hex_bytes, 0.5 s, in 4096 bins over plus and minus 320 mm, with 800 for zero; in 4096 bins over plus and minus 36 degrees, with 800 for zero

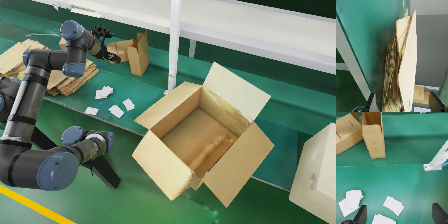R -289 677 781, 20 86 47, 92 1 -40, 88. L -1452 1028 1053, 83 21 51, 15 -98 16, 75. Camera 1115, 0 83 56, 100 0 0

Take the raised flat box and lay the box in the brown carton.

8008008008008008000018057F18EA5EC8197E7260
